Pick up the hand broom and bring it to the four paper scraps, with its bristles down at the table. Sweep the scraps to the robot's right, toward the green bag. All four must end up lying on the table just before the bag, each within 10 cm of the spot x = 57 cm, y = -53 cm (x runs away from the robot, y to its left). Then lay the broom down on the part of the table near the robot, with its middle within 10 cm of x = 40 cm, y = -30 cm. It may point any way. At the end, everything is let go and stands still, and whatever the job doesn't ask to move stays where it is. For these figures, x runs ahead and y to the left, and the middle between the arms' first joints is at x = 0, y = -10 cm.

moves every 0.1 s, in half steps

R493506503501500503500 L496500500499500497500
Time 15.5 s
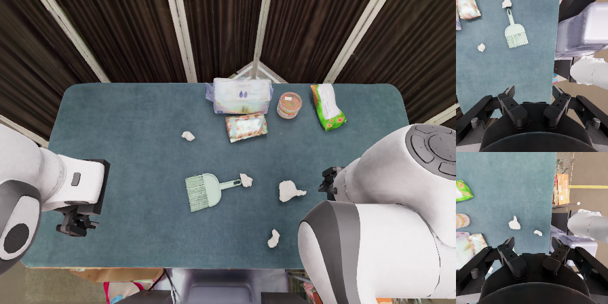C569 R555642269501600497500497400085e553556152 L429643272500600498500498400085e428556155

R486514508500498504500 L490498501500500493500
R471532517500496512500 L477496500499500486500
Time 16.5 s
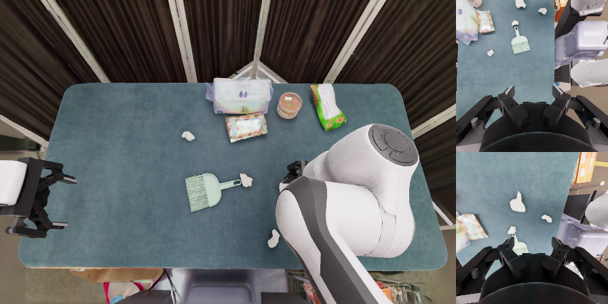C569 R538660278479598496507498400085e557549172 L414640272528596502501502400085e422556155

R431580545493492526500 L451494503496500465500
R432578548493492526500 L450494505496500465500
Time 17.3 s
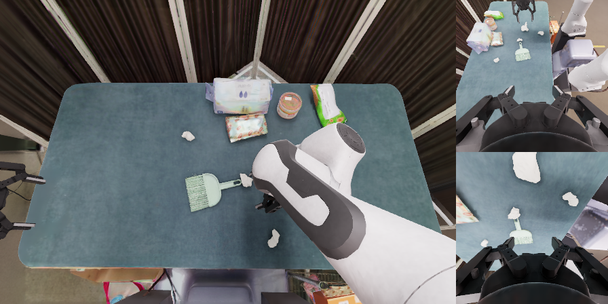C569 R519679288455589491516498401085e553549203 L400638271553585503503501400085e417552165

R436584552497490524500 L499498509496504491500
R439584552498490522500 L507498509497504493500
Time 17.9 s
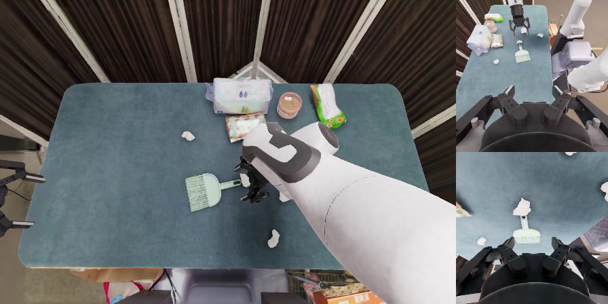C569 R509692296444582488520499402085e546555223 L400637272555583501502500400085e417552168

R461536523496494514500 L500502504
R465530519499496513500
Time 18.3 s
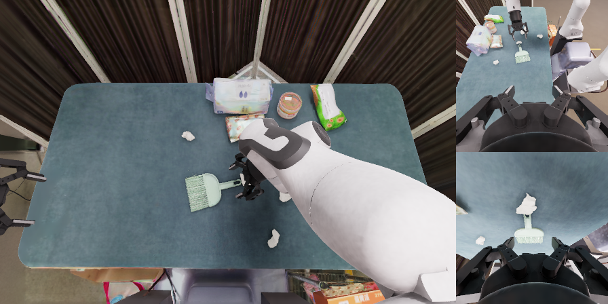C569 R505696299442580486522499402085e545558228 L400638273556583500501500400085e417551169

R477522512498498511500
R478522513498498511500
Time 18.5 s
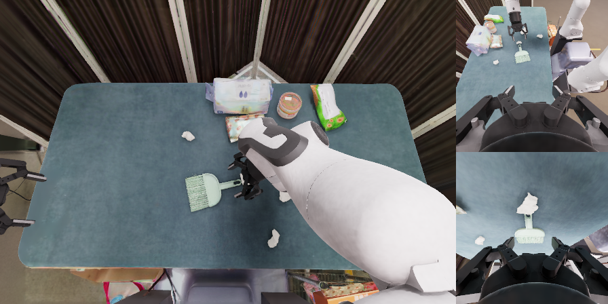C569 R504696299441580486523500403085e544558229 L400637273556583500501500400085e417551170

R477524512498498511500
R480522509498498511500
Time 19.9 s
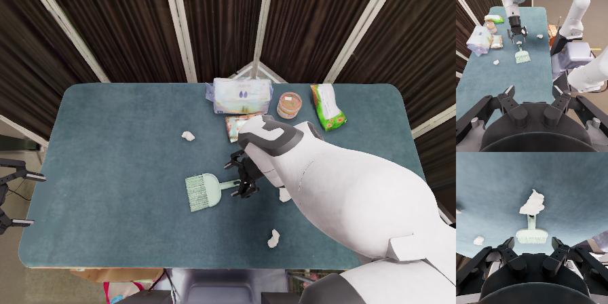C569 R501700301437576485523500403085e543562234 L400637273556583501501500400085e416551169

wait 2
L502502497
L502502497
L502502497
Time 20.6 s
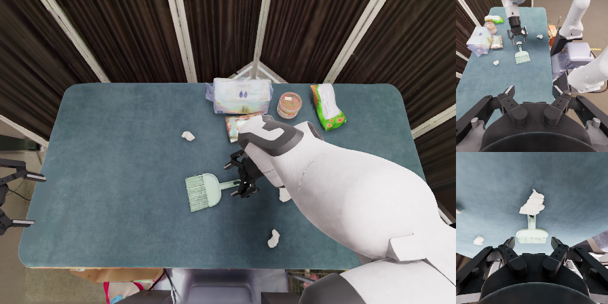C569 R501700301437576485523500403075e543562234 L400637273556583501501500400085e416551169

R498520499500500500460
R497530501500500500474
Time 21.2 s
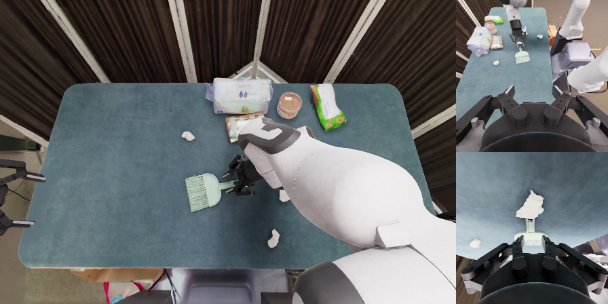C569 R500704300436575484523499403042e543564237 L400637272556583501501500400085e417552169

R499546513
R501540514
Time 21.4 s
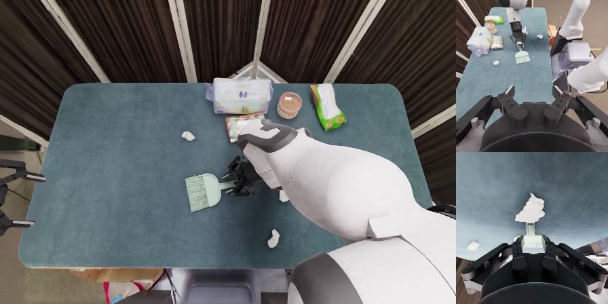C569 R500707300436575484523499403042e542565239 L400637272556583501501500400085e417552169

R502534513
R503530511
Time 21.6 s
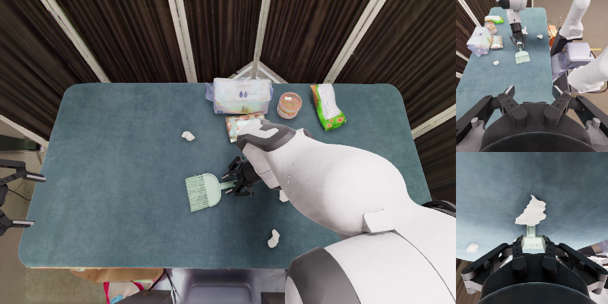C569 R500708300436575484523499403042e542566240 L400637272556583501501500400085e417552169

R503528511
R503526511
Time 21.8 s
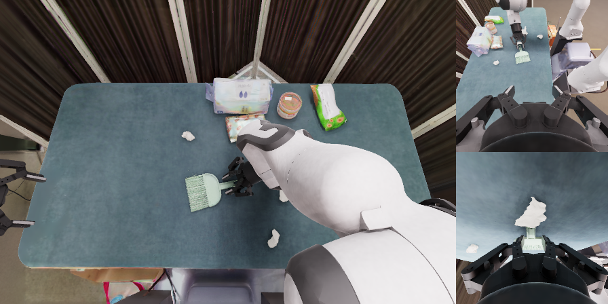C569 R500709300436575484523499403042e542567240 L400637272556583501501500400085e417552169

R503522511
R503520511
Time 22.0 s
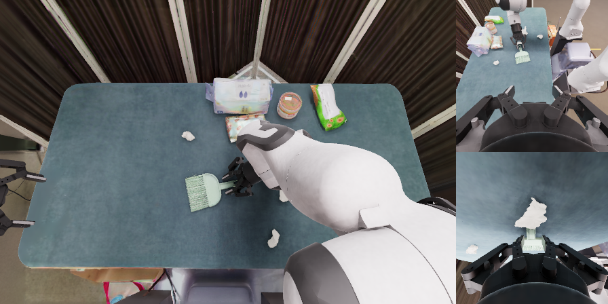C569 R500709300436575484523499403042e542567241 L400637272556583501501500400085e417552169

R504518509
R504516509
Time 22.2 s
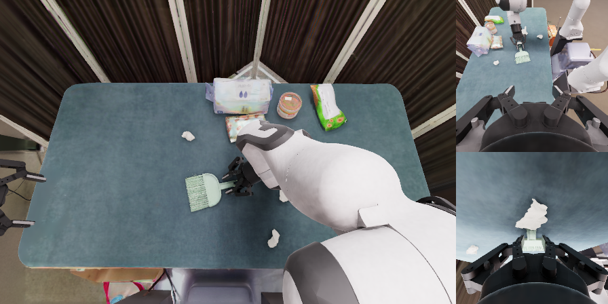C569 R500710301436575484523500403042e542567241 L400637272556583501501500400085e417552169

R502514508502500497460
R501508505501500498460
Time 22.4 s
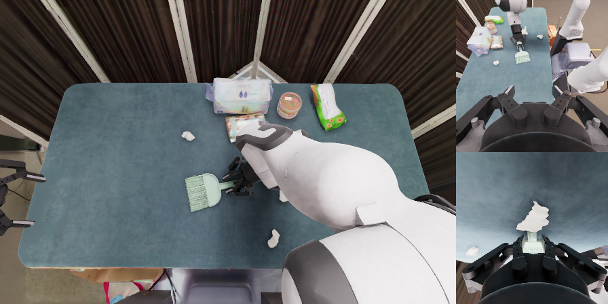C569 R500711301437576485523500403032e542568241 L400637272556583501501500400085e417552169

R501504503501500498460
R503498499498500499475
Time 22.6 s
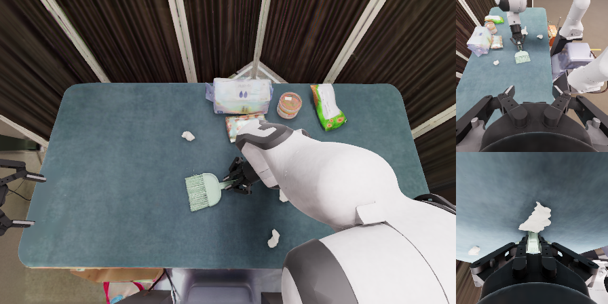C569 R500711302437576485523500403020e542568242 L400637272556583501501500400085e417552169

R502498497498498499479
R502498497498498499479
R502498497498498499479
R502498497
R502484497500498496490
R502470497502498489490
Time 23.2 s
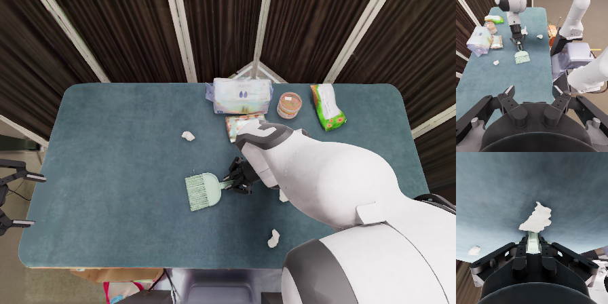C569 R500711302437576486523501403020e542568242 L400637272556583501501500400085e417552169

R500438496504500477490
R498404492507500465490
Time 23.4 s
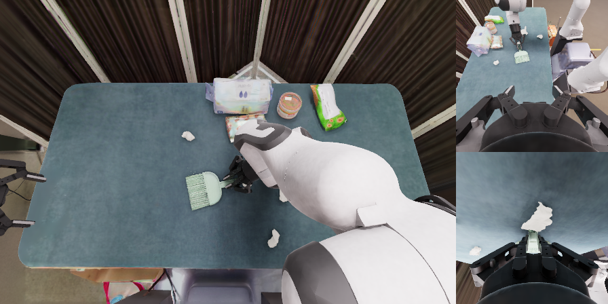C569 R501710303438577486523500403020e542567241 L400637272556583501501500400085e417552169

R489374487509500454490
R482354475511500451490
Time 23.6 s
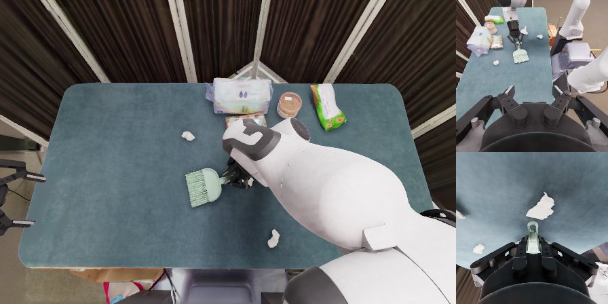C569 R499702305450586487524499403020e540563234 L400637272556583501501500400085e417552169

R485366467511502458490
R494388464510502464490
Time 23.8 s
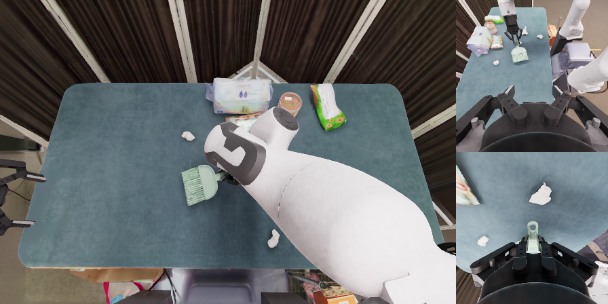C569 R496693305459591490525500403020e540558226 L400637272556583501501500400085e417552169

R509432466506502478490
R520466470504504486490
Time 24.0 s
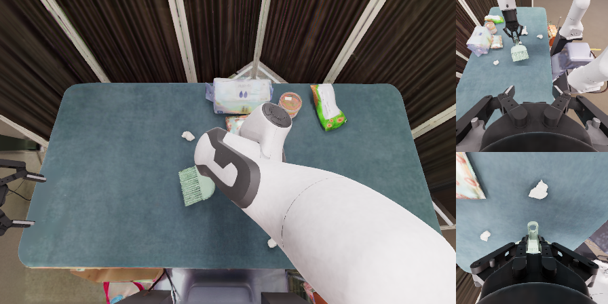C569 R495687304463593491525501403020e541555221 L400637272556583501501500400085e417552169

R526488476501504491490
R527496479500504493490
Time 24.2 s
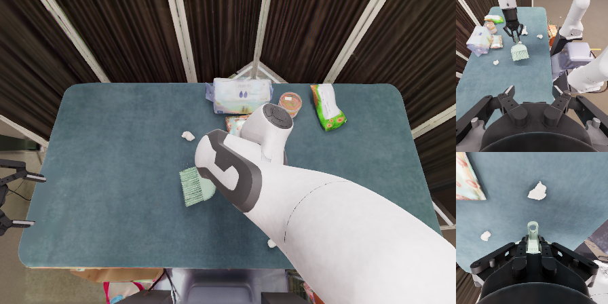C569 R496687303464593492524501403020e541555220 L400637272556583501501500400085e417552169

R519494481500502493490
R515492483500502493490
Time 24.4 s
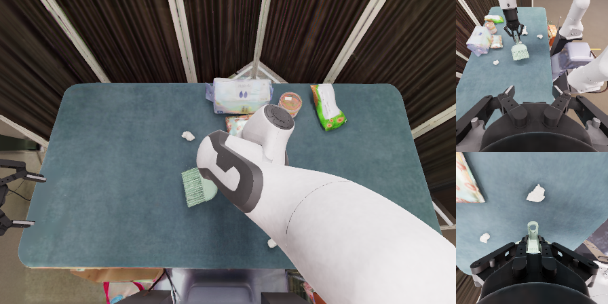C569 R497688303465593491524500403020e541555220 L400637272556583501501500400085e417552169

R509488485
R504486486
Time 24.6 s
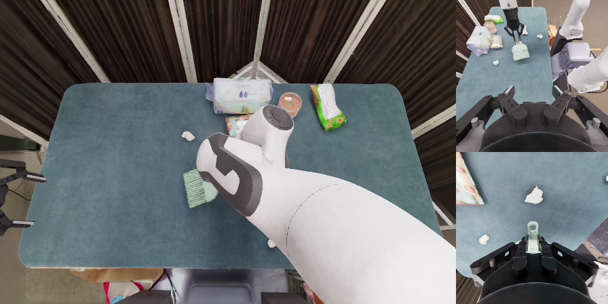C569 R498688302466594491523499403020e541554220 L400637272556583501501500400085e417552169

R502488489
R501492494
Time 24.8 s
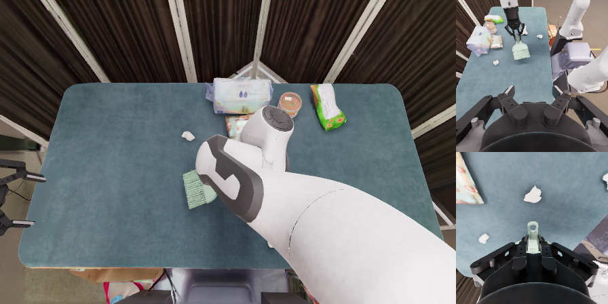C569 R498686301467594492523500403020e542554218 L400637272556583501501500400085e417552169

hold
hold
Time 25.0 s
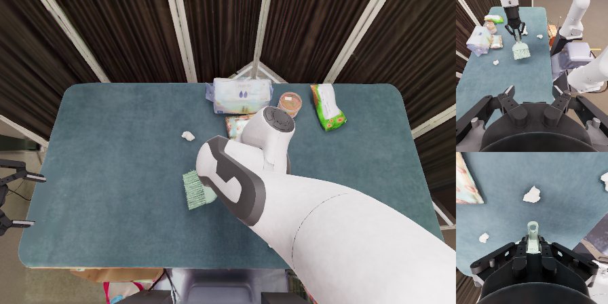C569 R498685300467594492523500403020e542553217 L400637272556583501501500400085e417552169

R501506503
R500506504
R500504504
R500504504
R500504504
R500504504
R500504504
R500504504
R505500499502496497490
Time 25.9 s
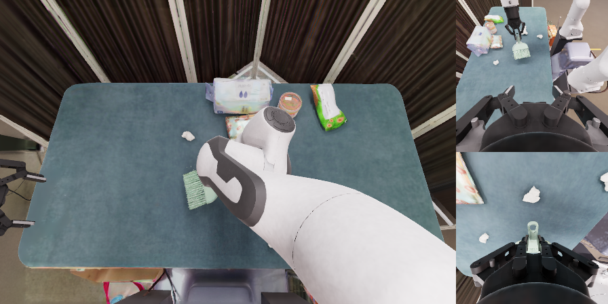C569 R498686300467594492523500403020e542553217 L400637272556583501501500400085e417552169

R511498493503494495490
R528486477507488488490
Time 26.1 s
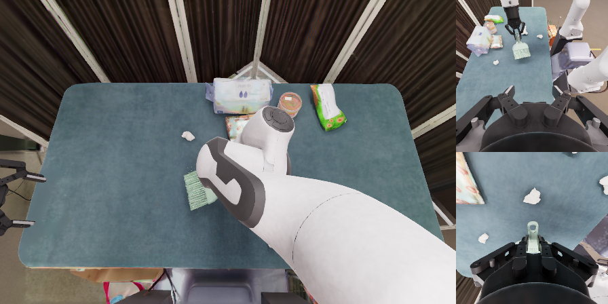C569 R499686300469595492526500403020e542553217 L400637272556583501501500400085e417552169

R543476460511484481490
R554464441514482476490
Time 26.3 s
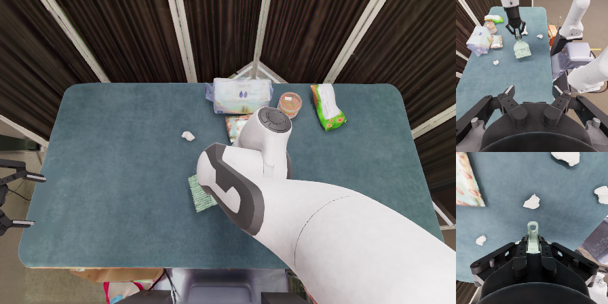C569 R502686299475597493530501405020e543552215 L400637272556583501501500400085e417552169

R559450426517480475490
R558444416519478476490
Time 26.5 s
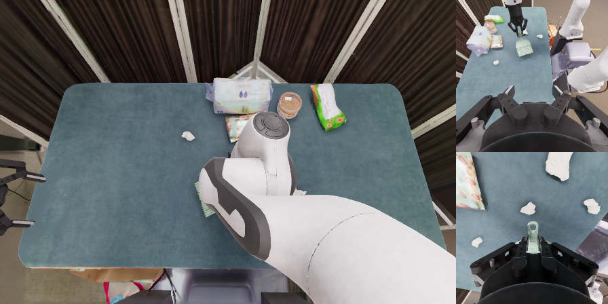C569 R507684296484599495536502407020e546551210 L400637272556583501501500400085e417552169

R556442410519478476490
R554446406519476476490
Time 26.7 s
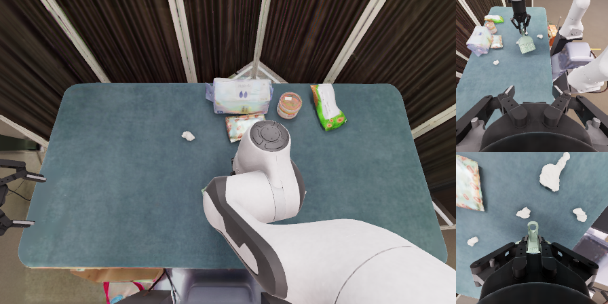C569 R511681291491600499542503409020e549549203 L400637272556583501501500400085e417552169

R551450407519476476490
R554454406520476475490
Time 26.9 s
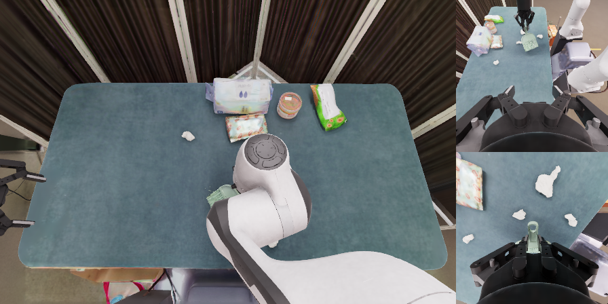C569 R514678286498600503548504413020e553548195 L400637272556583501501500400085e417552169

R558458407520478475490
R562460404519478472490
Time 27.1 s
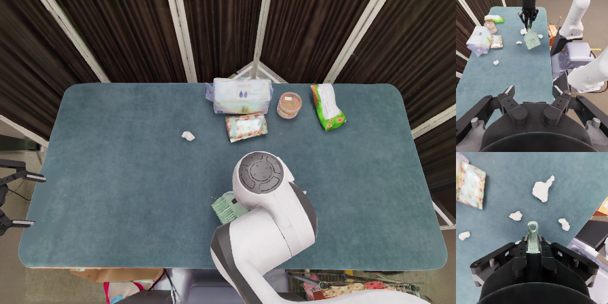C569 R516676282503600507553505415020e555547189 L400637272556583501501500400085e417552169

R565462404519478472490
R566462402518478471490
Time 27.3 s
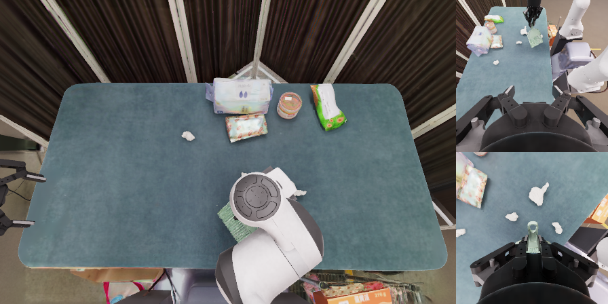C569 R520674274510599513560504420020e558548178 L400637272556583501501500400085e417552169

R569462401519478469490
R568472406519480469490
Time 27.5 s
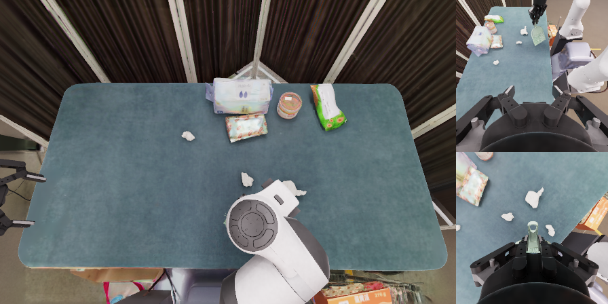C569 R523672268516597517565502424020e561551169 L400637272556583501501500400085e417552169

R565480411519482472490
R555508432515488479490
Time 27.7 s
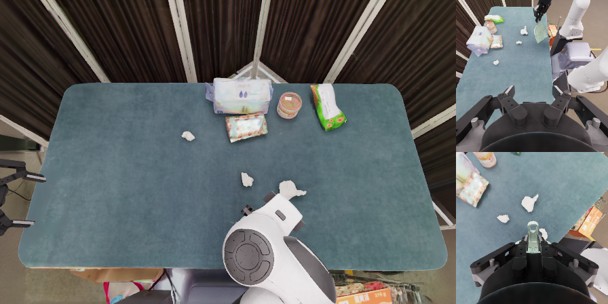C569 R528670264524594523569500428020e567554161 L400637272556583501501500400085e417552169

R536534444512492488490e763566602
R515554460504494498490e732556642
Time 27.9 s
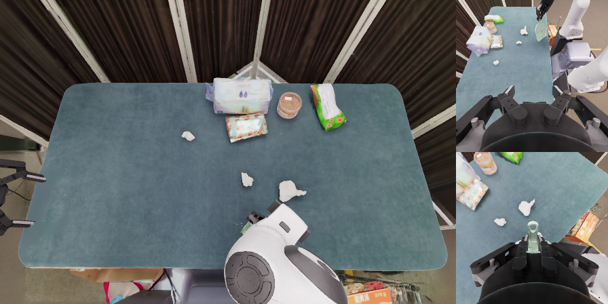C569 R531671262527592527570501429020e580556164 L400637272556583501501500400085e417552169

R506568471e672542645
R510564487e607530613
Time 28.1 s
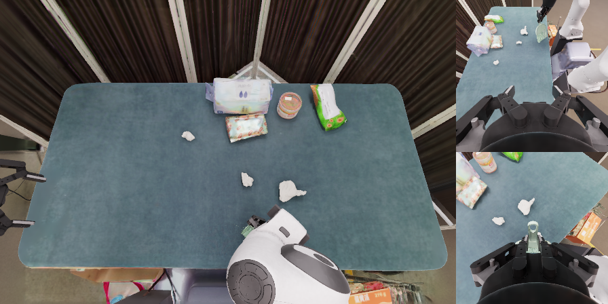C569 R532674261527592528571501429020e590558172 L400637272556583501501500400085e417552169

R517550499496496502490
R533526520498492499490
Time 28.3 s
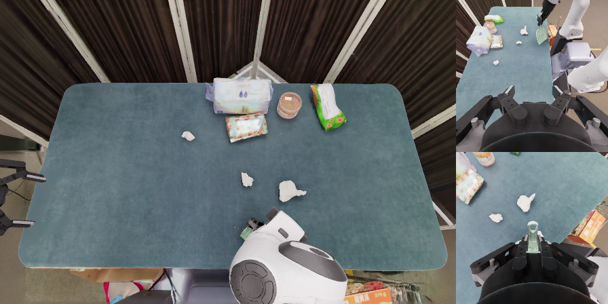C569 R532680261525593528572501431020e597560181 L400637272556583501501500400085e417552169

R548512541500488496490
R552506553500486496490
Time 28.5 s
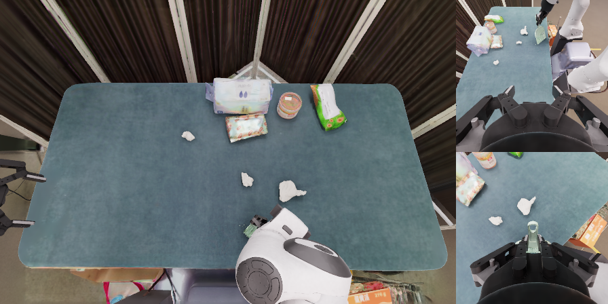C569 R535680263525592530574502433020e597561181 L400637272556583501501500400085e417552169

R558504563500484496490
R563502570500486496490
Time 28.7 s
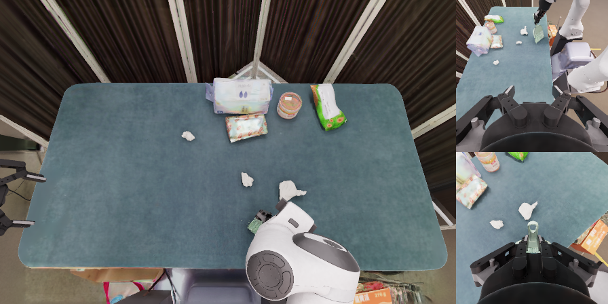C569 R539680268524592532576503435020e598561180 L400637272556583501501500400085e417552169

R565504574499488495490
R568504578500492493490
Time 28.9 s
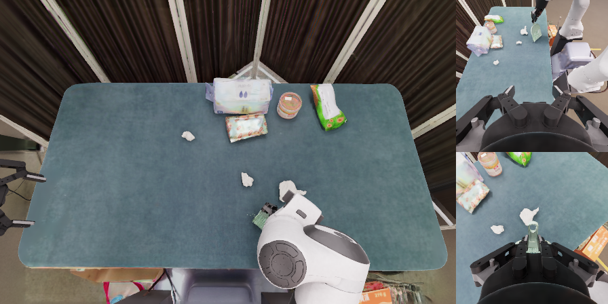C569 R542680272523592533577503437020e597561179 L400637272556583501501500400085e417552169

R568506581500494493490
R570506582501496491490
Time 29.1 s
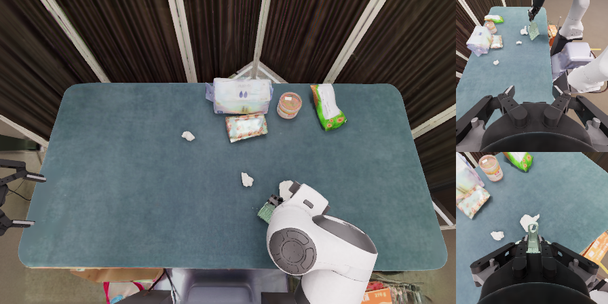C569 R547679279523591534578504438020e595559181 L400637272556583501501500400085e417552169

R572506583501498491490
R572506583499500490490
